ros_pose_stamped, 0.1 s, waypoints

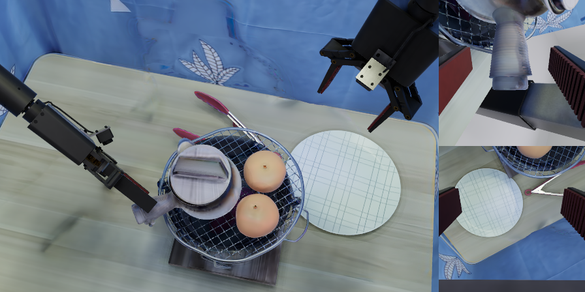R 460 -160 376, 1 19 -98, 48 86 17, 85. L 315 134 239, -27 -78 -57, -51 -38 77, 70. Camera -5 -47 1024, 49 9 -87, 17 -98 0
right_pose: {position: {x: 0.4601, y: -0.1603, z: 0.3757}, orientation: {x: -0.247, y: -0.964, z: -0.093, w: 0.018}}
right_gripper: {position: 0.0852}
left_pose: {position: {x: 0.3155, y: 0.1344, z: 0.2390}, orientation: {x: 0.831, y: -0.304, z: 0.005, w: 0.466}}
left_gripper: {position: 0.0697}

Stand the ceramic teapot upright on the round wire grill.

right_pose: {position: {x: 0.4605, y: -0.1603, z: 0.3759}, orientation: {x: -0.249, y: -0.964, z: -0.093, w: 0.019}}
right_gripper: {position: 0.0856}
left_pose: {position: {x: 0.3125, y: 0.1271, z: 0.2341}, orientation: {x: 0.831, y: -0.306, z: 0.005, w: 0.464}}
left_gripper: {position: 0.0716}
